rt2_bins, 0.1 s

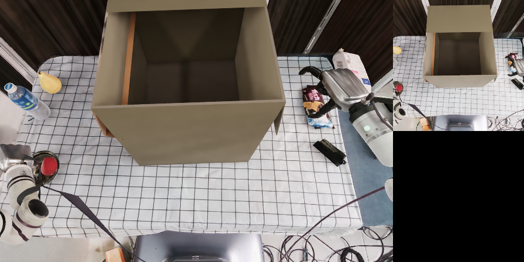R 553 -327 308, 23 57 -79, 90 19 40, 105, tips -18 63 141, -24 158 141, -27 81 82, -41 81 70, -57 80 61. L 415 534 133, -17 53 -83, 95 31 0, 45, tips -16 86 124, -5 124 148, 9 80 89, 27 80 84, 43 78 76. Camera 207 -32 882, 40 1 -92, -2 -100 -2

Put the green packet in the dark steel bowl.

0 128 128 128 128 128 128 0 128 128 128 128 128 128 128 128 128 128 128 128 128 128 128 129 131 127 129 129 130 255 128 128 128 128 128 128 128 128 128 128 128 128 128 128 128
